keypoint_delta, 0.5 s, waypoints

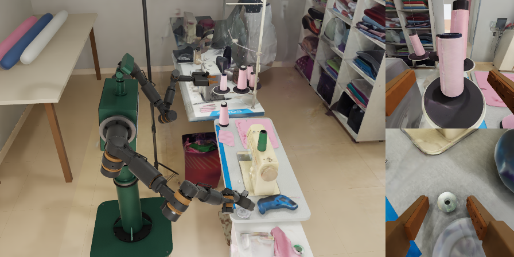R 261 1291 1225, 40 76 51, 79 0 -61, 38. L 150 1063 2149, 98 10 14, 14 0 -99, 72. Camera 1310, 0 56 83, 100 0 0

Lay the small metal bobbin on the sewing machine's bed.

R501504502503499497496499503 L500500500500500500500500500
